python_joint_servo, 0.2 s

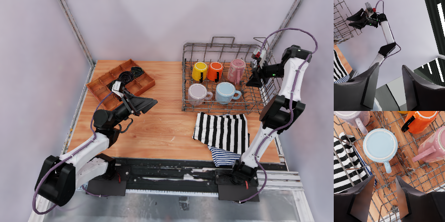R joints -23 120 129 -91 -49 -82, 417 -367 230, 37 67 -65, 88 -47 1, 39. L joints -21 54 19 63 34 -91, 208 89 336, 48 -79 39, -42 18 89, 43. Camera -199 11 928, 52 3 -85, 4 -100 -1
right.servo_j([-0.396, 2.094, 2.248, -1.590, -0.859, -1.431])
right.gripper.move(0.039)
left.servo_j([-0.370, 0.936, 0.340, 1.096, 0.598, -1.585])
left.gripper.move(0.043)

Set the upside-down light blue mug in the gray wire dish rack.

finish()
